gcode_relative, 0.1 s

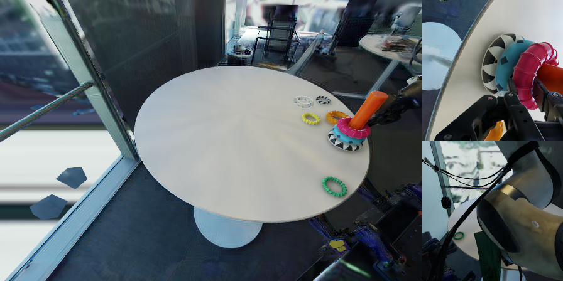R 407 -182 77, 25 66 -71, 24 66 71, 27. Camera 279 494 462, 60 -34 -72, -50 -87 0

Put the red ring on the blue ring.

G91 G1 X-1.3 Y-5.5 Z4.4 A0.6 B0.9 C-0.8 S41.6
